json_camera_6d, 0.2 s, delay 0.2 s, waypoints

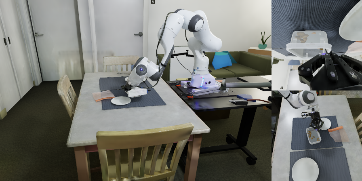R -63 -1 1406, -28 36 89, -93 14 -35, 4. Camera 574, 0 -93 -37
{"arm": {"position": [-0.063, -0.001, 1.406], "rotation": [0.247, 0.924, -0.291, -0.928, 0.139, -0.346], "gripper": 0.004}}

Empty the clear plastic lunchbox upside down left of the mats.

{"arm": {"position": [-0.062, -0.019, 1.405], "rotation": [0.247, 0.922, -0.297, -0.927, 0.136, -0.349], "gripper": 0.000}}
